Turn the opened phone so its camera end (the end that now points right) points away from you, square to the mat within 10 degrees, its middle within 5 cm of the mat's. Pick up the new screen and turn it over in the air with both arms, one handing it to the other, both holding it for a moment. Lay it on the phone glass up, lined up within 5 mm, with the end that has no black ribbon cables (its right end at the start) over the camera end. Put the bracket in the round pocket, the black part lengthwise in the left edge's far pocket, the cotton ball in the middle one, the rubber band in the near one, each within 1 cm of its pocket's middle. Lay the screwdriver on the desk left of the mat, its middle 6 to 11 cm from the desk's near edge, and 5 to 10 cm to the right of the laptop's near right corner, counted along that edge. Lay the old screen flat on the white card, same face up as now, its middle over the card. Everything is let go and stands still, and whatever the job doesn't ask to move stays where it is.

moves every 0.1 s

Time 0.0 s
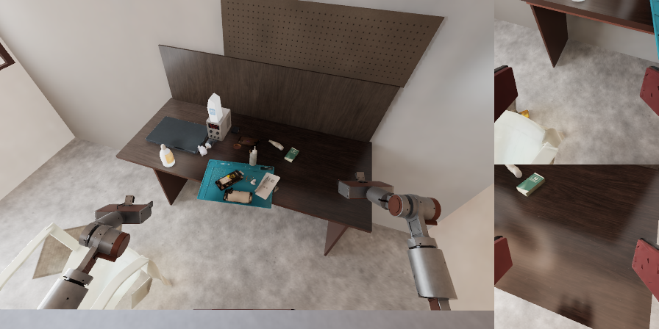C550 R605688389500567575600500500084e612649251 L396702372500569572600500500084e390652235 E500550

L509506497498502501500e503500501 B500500499
R503499501 L537525485491507501500e511501505
R503499500 L569543470483515503500e520502510
L595552455478523506500e529502514
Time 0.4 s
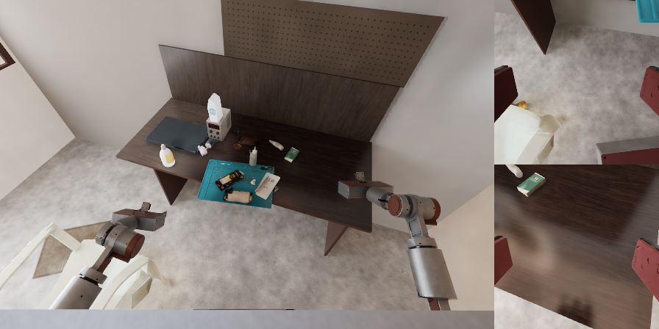C550 R605688389499567575600500500084e612649251 L415714364506580560598505483084e395652238 E500550

L610550441475529508500e536501518
L615540430474534510500e541500520
L608525424476538512500e543497521
L594511424479539513500e542495520
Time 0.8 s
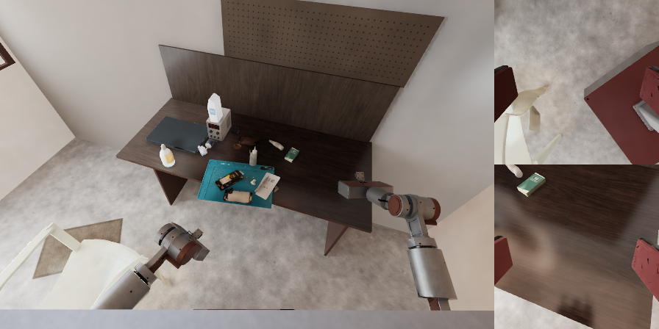C550 R605688389499567575600500500084e612649251 L459729336511597523575507434084e411652246 E500550

L575500430482537512500e539493518
L555493442486532511500e534493514
L536491456490524509500e526493510
L521493473494515506500e516496506
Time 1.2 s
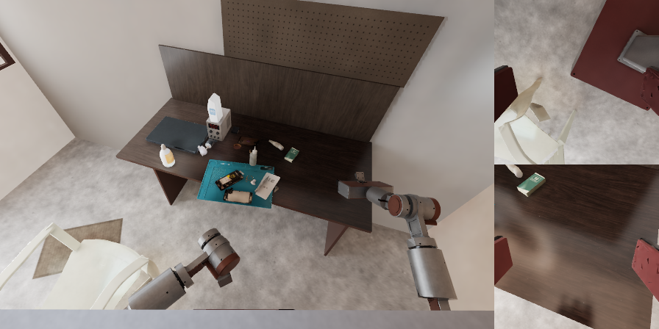C550 R605688389499567575600500500084e612649251 L480726315501600502541502409084e423649252 E500550

L509497488498506502500e507498502
L503499495
L501500495
L502501495
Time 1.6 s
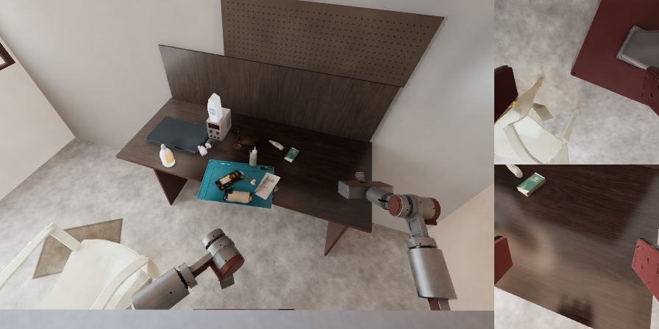C550 R605688389499567575600500500084e611649251 L481725314500600502538502407084e425649253 E500550

L502501496
L502500496
L501500497
L501501498
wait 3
R486513490497497498500e496501497
R450544462488487493500e484505487
R407575420477475488500e470507474
R378589379470466484500e459508462
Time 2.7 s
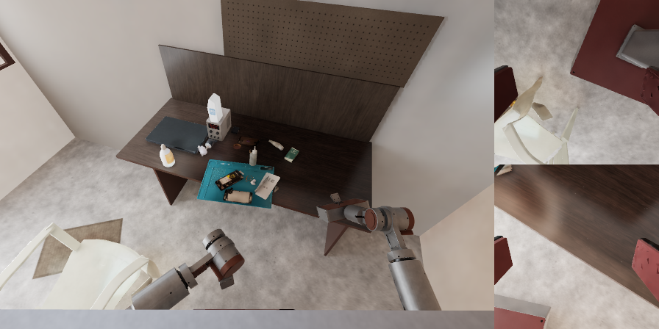C550 R579710365493583556596490528084e604651244 L481726314500600502538501407084e425649253 E500550

R424552420481478491500e474504476
R424542405481475490500e471502472
R400546356475461484500e458499458
R430527398483474491500e471499469
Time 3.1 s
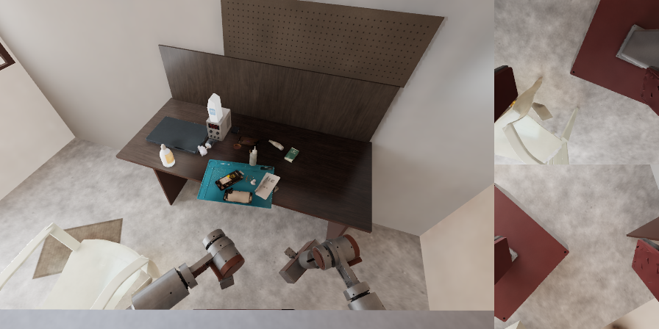C550 R543729318491597523572490569084e589652230 L481726314500600502538501407084e425649253 E500550

R445510408486475493500e473496472
R438504383483466490500e466493465
R442496388485469491500e467491466
R468493436492482495500e480494480
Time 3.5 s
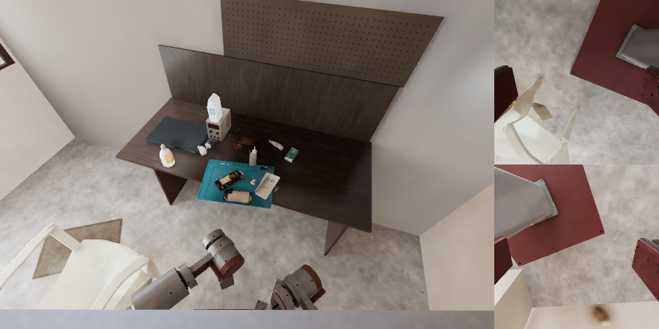C550 R521730277498600501538500593084e579649218 L481726314500600502538501407084e425649253 E500550

R488496476497494498500e492497493
R498499495
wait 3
B505500501
B510500502
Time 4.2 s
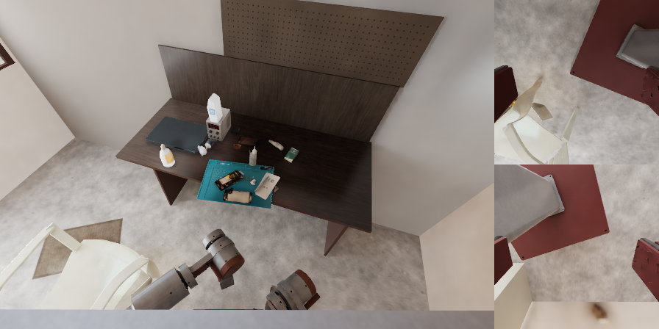C550 R520729274499600499535501594084e577649217 L481726314500600502538501407084e425649253 E500550

B515500503
B519500504
B520499504
B521499504
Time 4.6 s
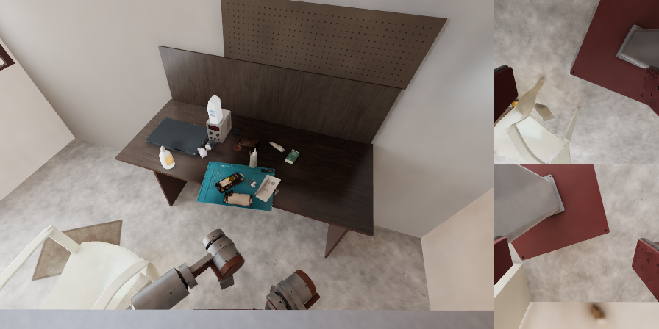C550 R518730273500600499535501594084e575650215 L479727313500600502538501407084e423650252 E500550

B521499505
B521499505
B521499505
B521499505
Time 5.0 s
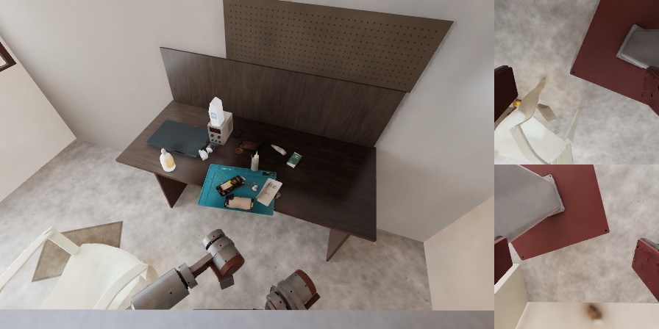C550 R518733276500600499535501594084e575653218 L479729316500600502538501407084e423652255 E500550

B521499505
B520499505
B520499505
B520498505
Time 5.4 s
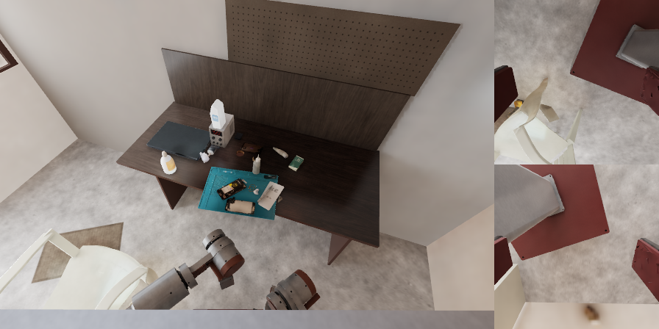C550 R524733276500600499534501594084e581653219 L484730316500600502538501408084e429653255 E500550

B521498505
B521498505
B521499504
B521499504
